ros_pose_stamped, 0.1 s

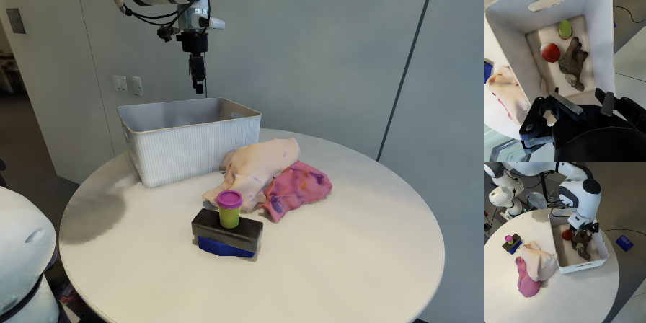R 610 65 211, 0 -1 -100, 78 62 -1, 88. Camera -61 -360 353, 83 33 -44, 38 -92 3
pose: {position: {x: 0.6095, y: 0.0647, z: 0.2114}, orientation: {x: 0.435, y: 0.900, z: -0.006, w: 0.005}}
gripper: {position: 0.0876}

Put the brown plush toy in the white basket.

pose: {position: {x: 0.6099, y: 0.0666, z: 0.2125}, orientation: {x: 0.432, y: 0.902, z: 0.001, w: -0.001}}
